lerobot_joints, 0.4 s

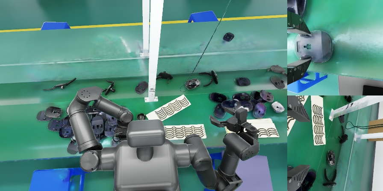R joints 26 -20 -76 -154 0 74 96, 262 -448 256, 74 32 -59, 38 -92 -2, 108. L joints 77 158 52 -131 137 68 54, 163 180 22, 1 34 -94, -100 3 0, 65. Camera -106 6 1226, 46 -2 -89, -6 -100 -1
{"right_j1.pos": 26.3, "right_j2.pos": -20.5, "right_j3.pos": -76.1, "right_j4.pos": -153.5, "right_j5.pos": -0.2, "right_j6.pos": 74.3, "right_j7.pos": 96.1, "right_grip.pos": 100, "left_j1.pos": 76.6, "left_j2.pos": 157.9, "left_j3.pos": 52.4, "left_j4.pos": -131.2, "left_j5.pos": 137.0, "left_j6.pos": 68.3, "left_j7.pos": 54.2, "left_grip.pos": 60}

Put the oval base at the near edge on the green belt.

{"right_j1.pos": 26.3, "right_j2.pos": -20.5, "right_j3.pos": -76.1, "right_j4.pos": -153.5, "right_j5.pos": -0.2, "right_j6.pos": 74.3, "right_j7.pos": 96.1, "right_grip.pos": 100, "left_j1.pos": 73.6, "left_j2.pos": 170.9, "left_j3.pos": 59.4, "left_j4.pos": -123.7, "left_j5.pos": 145.0, "left_j6.pos": 71.0, "left_j7.pos": 52.0, "left_grip.pos": 41}
